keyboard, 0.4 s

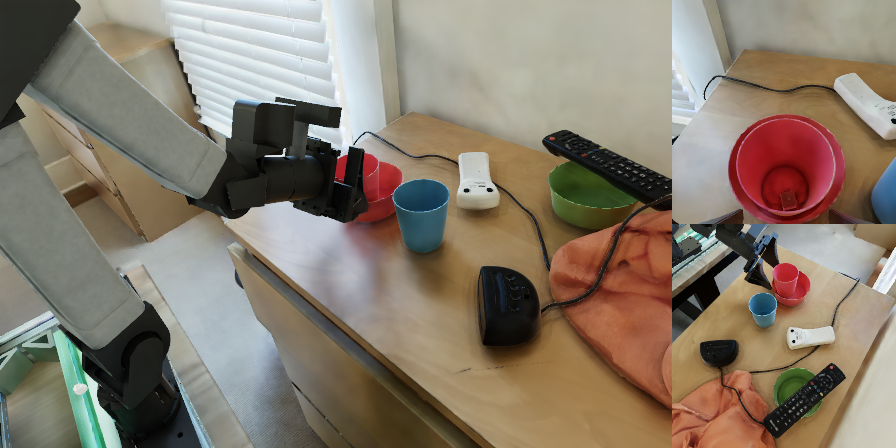R -56 411 560, 54 48 69, 79 -1 -61, 74. Camera 460, -10 63 77, 99 16 0

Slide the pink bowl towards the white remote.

> d15 f20 w17 k1 j1
